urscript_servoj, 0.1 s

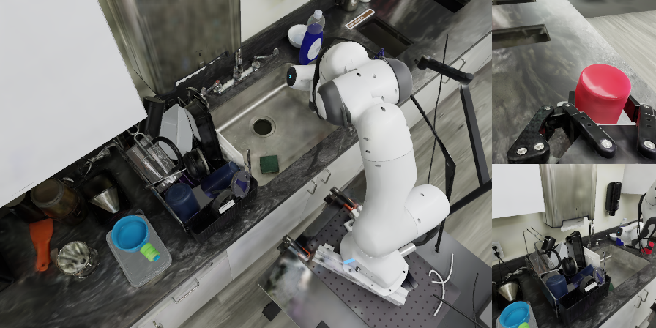R joints -17 44 -18 -105 -70 128 -42, 433 -507 232, -35 -81 -48, -92 40 -1, 66. Camera 69 466 1367, 32 -32 -89, -70 -71 0
servoj([-0.2982, 0.7678, -0.3187, -1.8353, -1.2204, 2.2298, -0.7297])
rq_move(64)

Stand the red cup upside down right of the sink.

servoj([-0.2944, 0.8427, -0.3251, -1.7731, -1.2155, 2.1965, -0.7131])
rq_move(179)
